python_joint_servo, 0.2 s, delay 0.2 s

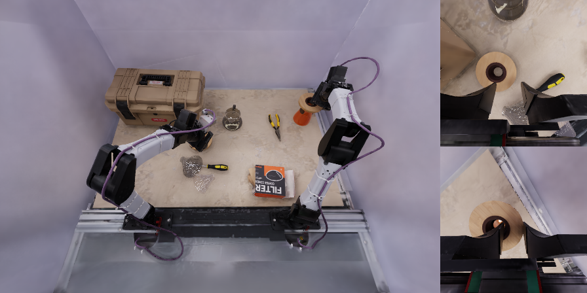R joints -16 124 113 -40 11 13, 517 -479 137, 54 -34 -77, -54 -84 0, 43. L joints -28 94 59 -16 11 13, 341 93 78, 44 -46 -77, -72 -70 0, 58. Camera -110 11 854, 48 -1 -88, 0 -100 1
right.servo_j([-0.287, 2.157, 1.964, -0.693, 0.185, 0.222])
right.gripper.move(0.043)
left.servo_j([-0.495, 1.646, 1.037, -0.282, 0.196, 0.234])
left.gripper.move(0.058)

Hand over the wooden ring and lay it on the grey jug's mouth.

right.servo_j([-0.285, 2.171, 2.076, -0.835, 0.188, 0.222])
right.gripper.move(0.054)
left.servo_j([-0.510, 1.722, 1.085, -0.243, 0.180, 0.220])
